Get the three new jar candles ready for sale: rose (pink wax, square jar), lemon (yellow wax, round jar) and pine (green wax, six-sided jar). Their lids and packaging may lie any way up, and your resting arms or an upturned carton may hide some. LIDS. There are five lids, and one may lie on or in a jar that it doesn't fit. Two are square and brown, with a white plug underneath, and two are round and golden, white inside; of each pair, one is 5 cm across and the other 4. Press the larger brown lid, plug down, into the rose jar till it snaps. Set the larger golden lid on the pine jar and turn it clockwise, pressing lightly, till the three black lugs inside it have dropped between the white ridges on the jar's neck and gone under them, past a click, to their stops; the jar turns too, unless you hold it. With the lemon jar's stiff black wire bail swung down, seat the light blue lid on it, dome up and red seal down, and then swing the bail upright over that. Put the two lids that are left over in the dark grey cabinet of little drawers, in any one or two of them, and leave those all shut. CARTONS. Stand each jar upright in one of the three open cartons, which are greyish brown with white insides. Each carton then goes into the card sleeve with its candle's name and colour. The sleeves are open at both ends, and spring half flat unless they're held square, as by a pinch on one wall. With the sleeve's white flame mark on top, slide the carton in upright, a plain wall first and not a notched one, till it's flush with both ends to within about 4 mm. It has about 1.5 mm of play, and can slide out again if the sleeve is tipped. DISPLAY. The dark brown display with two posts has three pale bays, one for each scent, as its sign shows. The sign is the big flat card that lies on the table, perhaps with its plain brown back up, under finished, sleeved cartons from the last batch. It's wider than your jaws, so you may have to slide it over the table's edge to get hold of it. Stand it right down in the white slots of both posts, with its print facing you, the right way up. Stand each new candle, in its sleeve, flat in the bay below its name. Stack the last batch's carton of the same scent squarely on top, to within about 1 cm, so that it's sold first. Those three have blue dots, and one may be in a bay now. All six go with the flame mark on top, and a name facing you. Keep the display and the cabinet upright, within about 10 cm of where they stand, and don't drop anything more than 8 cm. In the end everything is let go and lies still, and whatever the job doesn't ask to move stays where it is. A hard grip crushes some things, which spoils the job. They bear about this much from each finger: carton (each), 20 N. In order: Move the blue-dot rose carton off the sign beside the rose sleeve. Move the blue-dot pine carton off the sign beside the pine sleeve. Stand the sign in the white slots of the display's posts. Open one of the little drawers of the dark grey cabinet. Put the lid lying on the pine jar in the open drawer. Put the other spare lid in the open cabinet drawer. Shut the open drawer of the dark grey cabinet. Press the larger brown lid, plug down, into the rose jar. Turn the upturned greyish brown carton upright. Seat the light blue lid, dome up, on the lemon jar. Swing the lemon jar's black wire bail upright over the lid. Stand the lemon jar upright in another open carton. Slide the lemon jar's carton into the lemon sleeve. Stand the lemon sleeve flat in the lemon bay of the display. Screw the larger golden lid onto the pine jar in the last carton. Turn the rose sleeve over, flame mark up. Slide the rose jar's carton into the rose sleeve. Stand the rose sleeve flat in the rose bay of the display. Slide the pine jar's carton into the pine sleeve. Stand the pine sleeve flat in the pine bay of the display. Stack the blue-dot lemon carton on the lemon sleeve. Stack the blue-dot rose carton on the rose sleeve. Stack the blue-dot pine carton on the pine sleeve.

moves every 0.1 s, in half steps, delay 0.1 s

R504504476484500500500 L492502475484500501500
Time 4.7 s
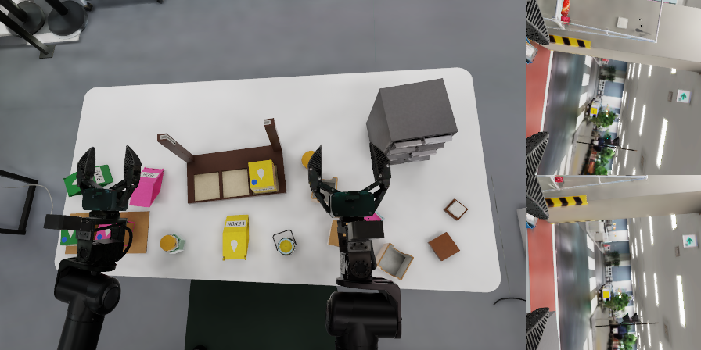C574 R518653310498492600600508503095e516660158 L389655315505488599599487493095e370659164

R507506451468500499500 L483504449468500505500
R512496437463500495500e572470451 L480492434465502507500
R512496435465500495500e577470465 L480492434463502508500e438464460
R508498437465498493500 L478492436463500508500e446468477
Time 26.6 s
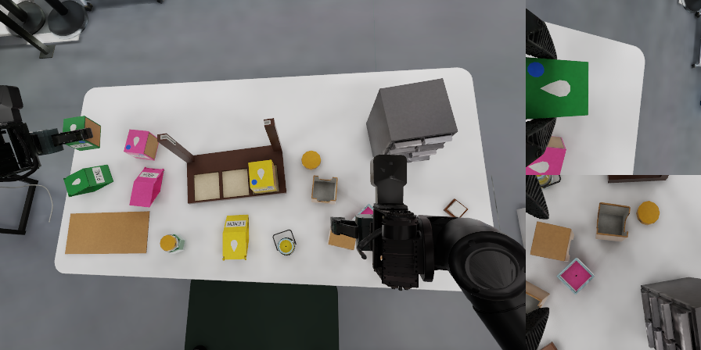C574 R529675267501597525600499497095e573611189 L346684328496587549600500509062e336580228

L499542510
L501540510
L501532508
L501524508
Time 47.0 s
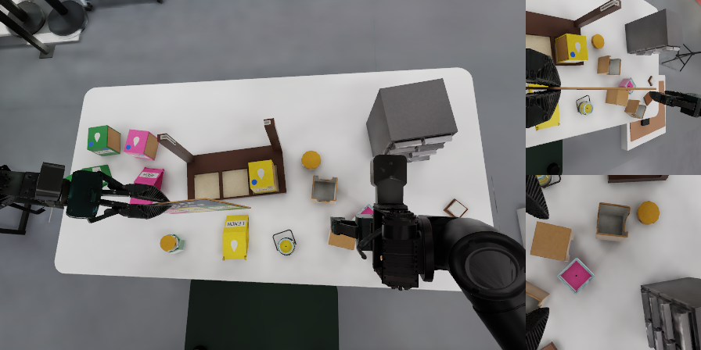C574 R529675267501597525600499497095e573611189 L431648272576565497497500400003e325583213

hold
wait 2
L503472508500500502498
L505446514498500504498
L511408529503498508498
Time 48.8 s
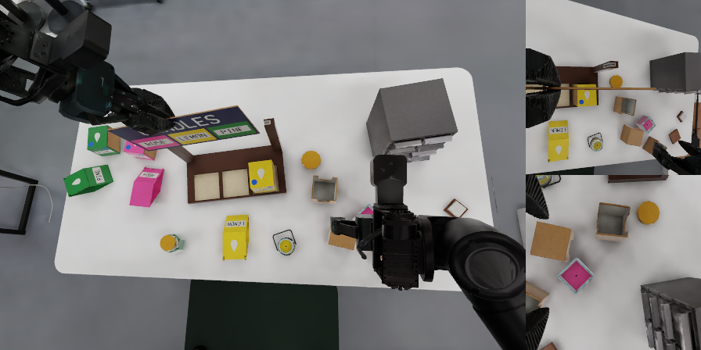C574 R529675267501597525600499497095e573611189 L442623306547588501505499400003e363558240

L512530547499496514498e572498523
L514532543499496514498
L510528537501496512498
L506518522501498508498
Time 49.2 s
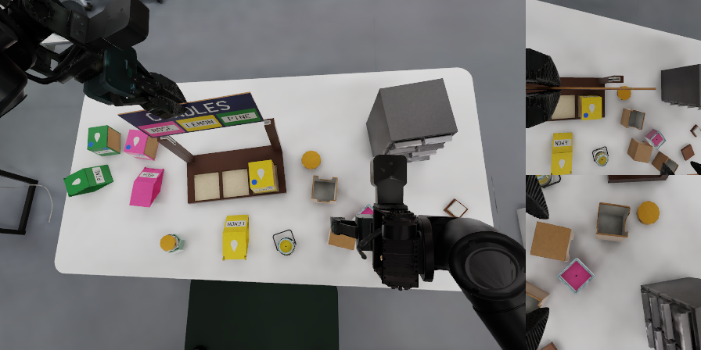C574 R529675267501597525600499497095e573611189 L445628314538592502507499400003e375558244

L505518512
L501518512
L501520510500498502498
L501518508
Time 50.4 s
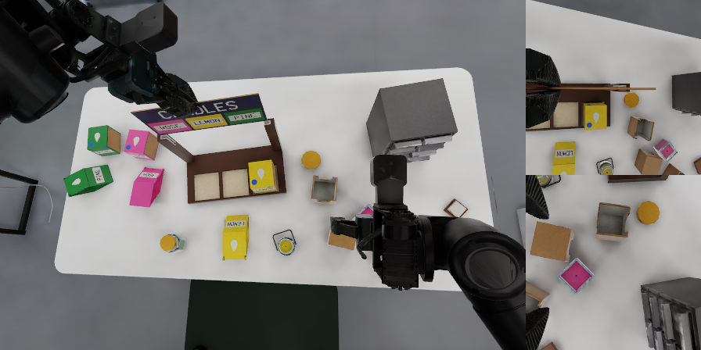C574 R529675267501597525600499497095e573611189 L446636318534594502508499400003e382562247

hold
L500506502
L502512502
L502514500
L502512500
L502514500
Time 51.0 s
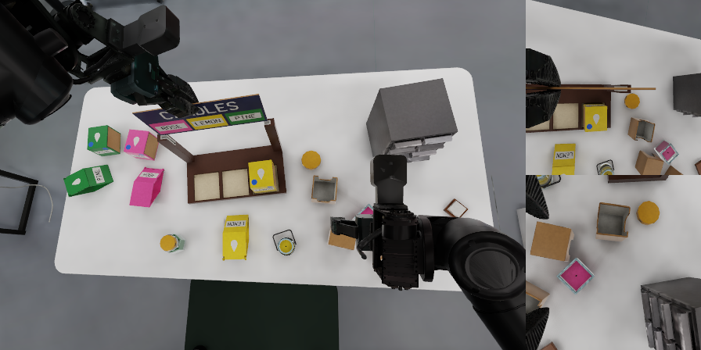C574 R529675267501597525600499497095e573611189 L446638319534594503508500400003e382563247

L502510500
L502504500
hold
hold
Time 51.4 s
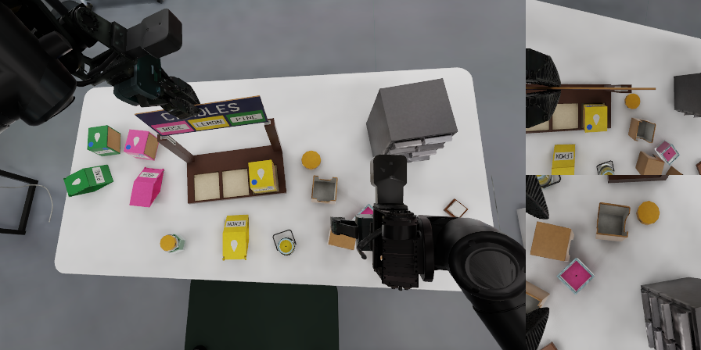C574 R529675267501597525600499497095e573611189 L446640319534594503508500400003e382563247

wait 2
L500506500
L500512498
L498516498
L498516498
L498510500
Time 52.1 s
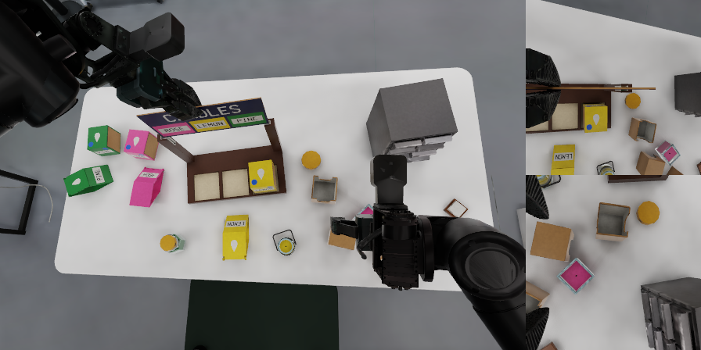C574 R529675267501597525600499497095e573611189 L446641318534594503508500400003e382564248

L500504500
hold
hold
L500514500
L500526500
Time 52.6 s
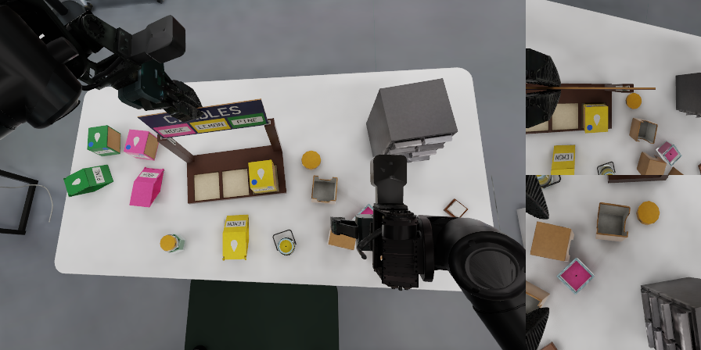C574 R529675267501597525600499497095e573611189 L446643318534594503508500400003e382565248

L500534500
L498530500
L498522500
L498518500
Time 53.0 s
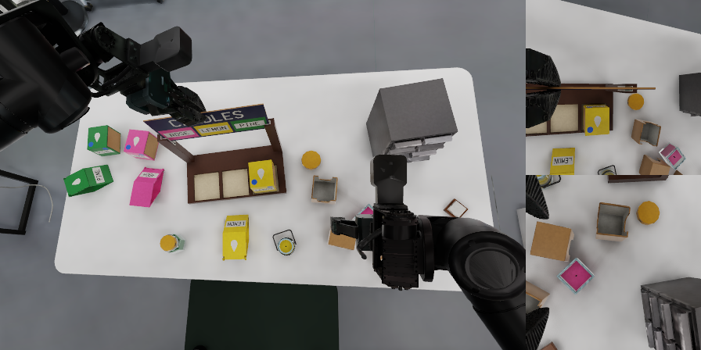C574 R529675267501597525600499497095e573611189 L446648318534594502508500400003e382567248

L498516500
L498516500
L498514500
L498514500e490516503
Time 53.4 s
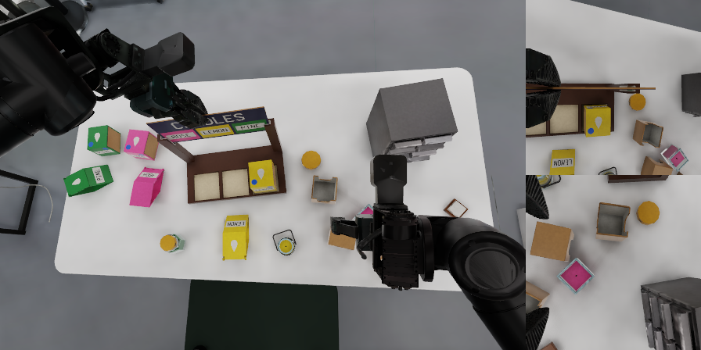C574 R529675267501597525600499497095e573611189 L446651318534594502508500400003e381569249

L498514500e490516503
L500508500
L500504500
hold
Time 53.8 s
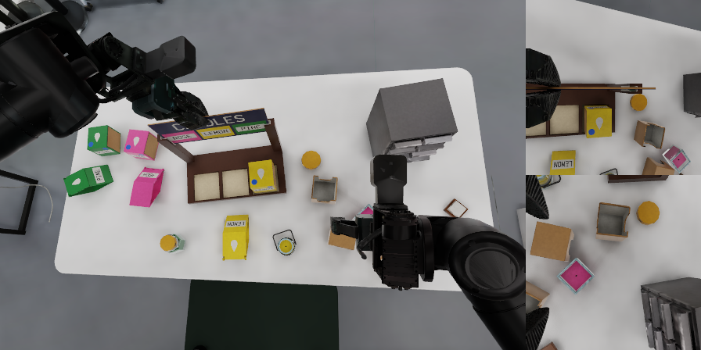C574 R529675267501597525600499497095e573611189 L446653318534594503508500400003e380571249

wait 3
L500502500500500498528
L500502500500500498528
L500500498500500500524
L502496500502500500510
hold
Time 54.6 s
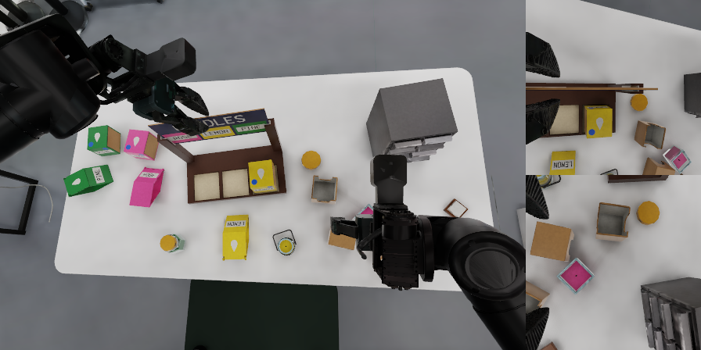C574 R529675267501597525600499497095e573611189 L446654318534594503508500400028e380571249

hold
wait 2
L494486501
L488472499
R509498509509510509460e517462472 L478444498
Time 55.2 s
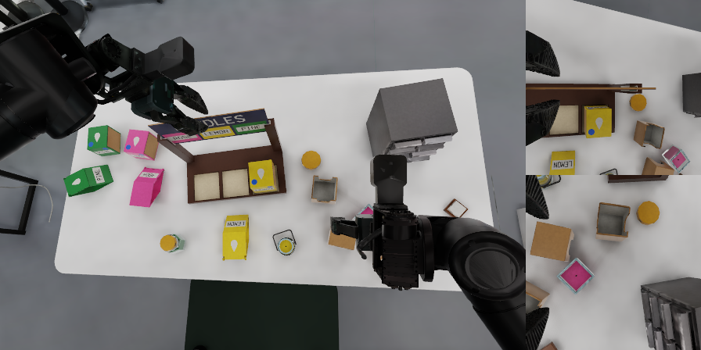C574 R529675267501597525600499497095e574609188 L445652318535594503508500400029e379570249

R516496519518522516460e529428449 L472426497
R542496516522536516460 L450424481502500496500
R527500512515526513460 L462456481
R531506511517526512467 L451460472500500496500
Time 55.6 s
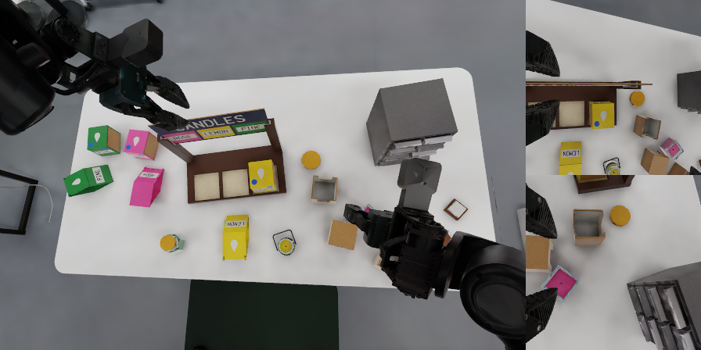C574 R531674272494592538597515480054e578594181 L439639316536593503508500400029e372564245

R519504510515522513477e492384499 L474476476
R545504510517532514488 L444478463501500494500
R538498525527544532500 L424486437501504490500
R547498530532548537500 L399488427501502486500
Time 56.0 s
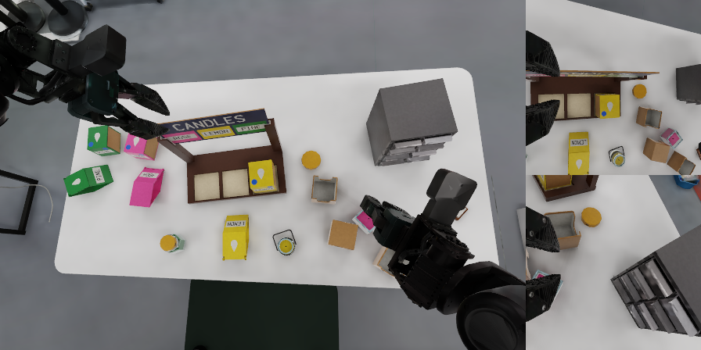C574 R535673277491586550590529467027e577574179 L433635310539592502507500400029e362561241

R545500528530546539500 L401496425501502486500
R543500530528542544500 L402502423499504486500
R539498532531538547500 L402500421499504486500
R541500534531536549500 L402502421501502486500
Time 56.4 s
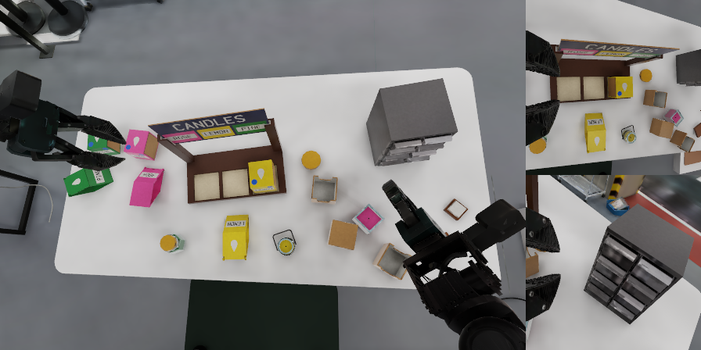C574 R544671286487565575557566452027e578574176 L410633294549587501504499400029e336566222

R542500536529536552500 L402500421501502486500
R539498534527532548500 L409510426501502486500
R535498531524526542500 L417520433501502488500
R524502522517518531500 L430546440499502490500
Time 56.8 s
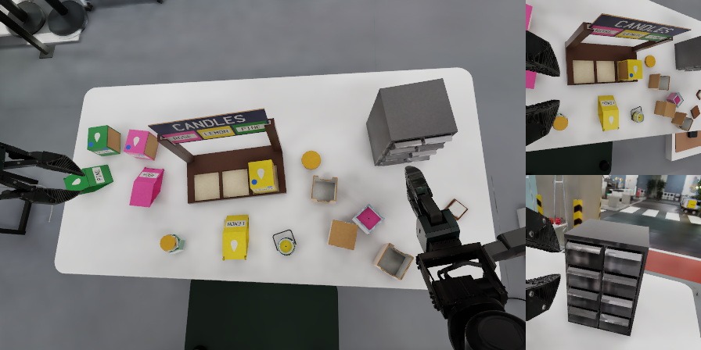C574 R551670293487543590518590460027e579582175 L391634279556583501502500400029e321577201

R517502514512512519500 L443562451499500490500
R507500507507506509500 L456588458497500492500
L465606465497500494500
L469620471497500494500
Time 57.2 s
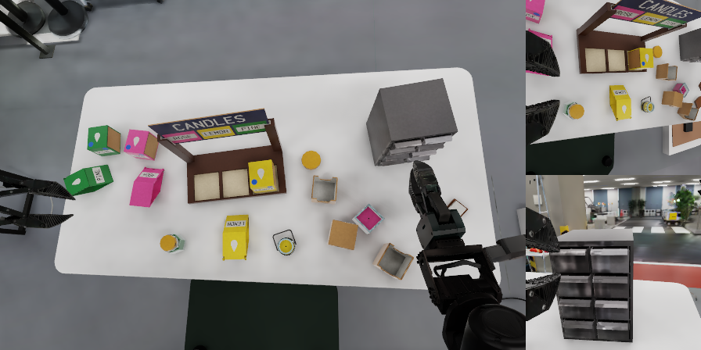C574 R554670296489534593504594466027e579587176 L380647270561579501500501400029e316589188

L471626473
L473616474
L477604474496500496500
L482576482
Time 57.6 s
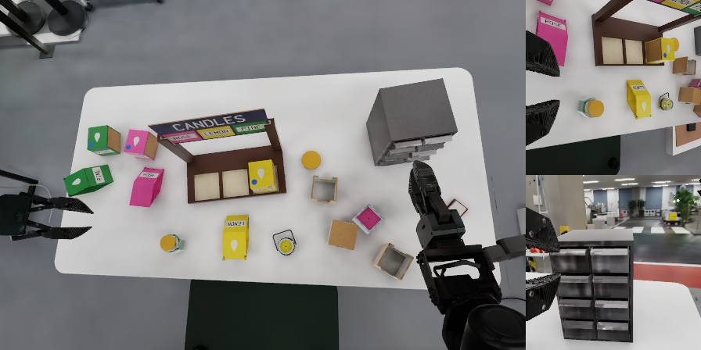C574 R554670296489534593504594466027e579587176 L375669266564577501500502400029e316593185

L484558483
L493528493
L497514494
hold
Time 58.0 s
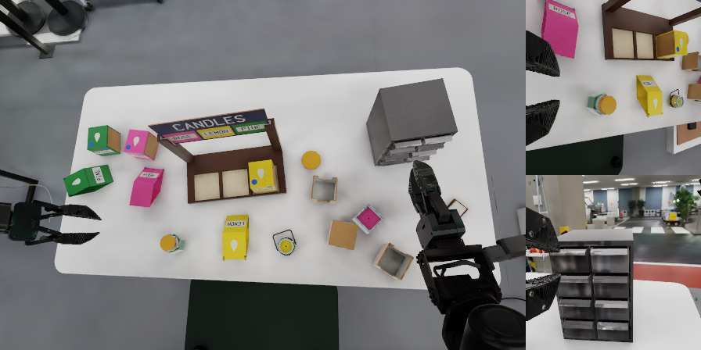C574 R554670296490534593504594466027e579587176 L373677264564577500500500400029e316593186

hold
hold
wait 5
R498496516
R495492531
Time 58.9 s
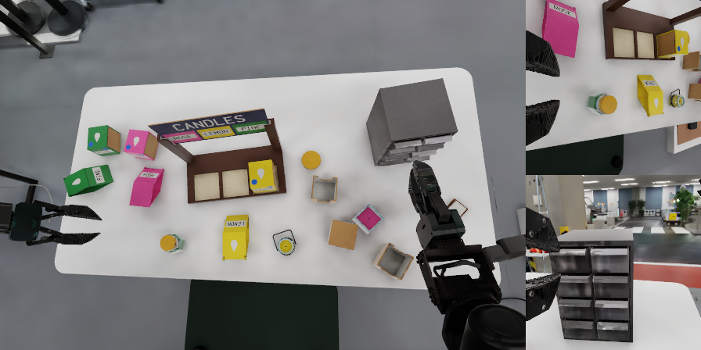C574 R554670296490535593504594466027e579587176 L373678264564577500500500400029e316593187

R495486537
R497492530
R498498524
R498500520
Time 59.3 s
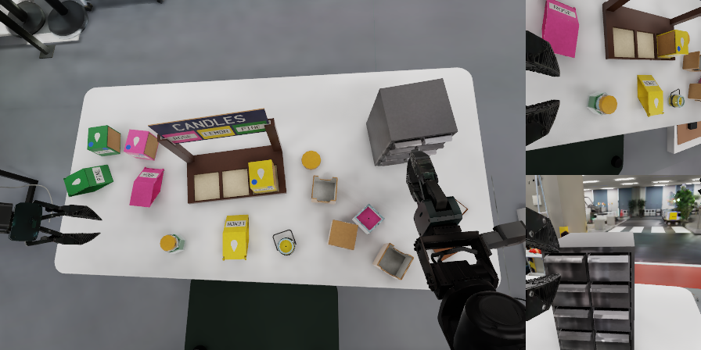C574 R553669302489534593503594466027e579591177 L373678264564577500500500400029e316593187

R501498514
R499500514
R499502514
R497504514
